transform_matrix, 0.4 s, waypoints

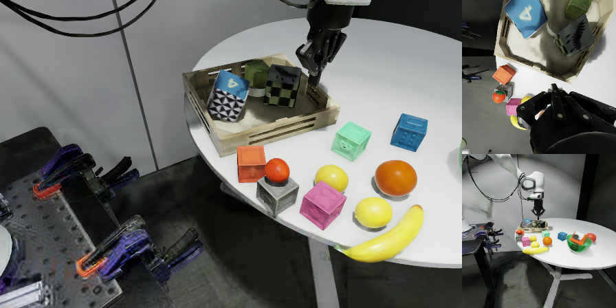R 643 -87 149, -2 1 -100, 100 1 -2, 0. Camera 155 -388 490, 47 53 -71, 75 -66 0
matrix: -0.014 1.000 -0.020 0.643 1.000 0.015 0.013 -0.087 0.013 -0.019 -1.000 0.149; gripper: 0.000

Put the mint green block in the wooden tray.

matrix: -0.026 1.000 -0.008 0.655 1.000 0.026 0.009 -0.112 0.010 -0.008 -1.000 0.146; gripper: 0.044
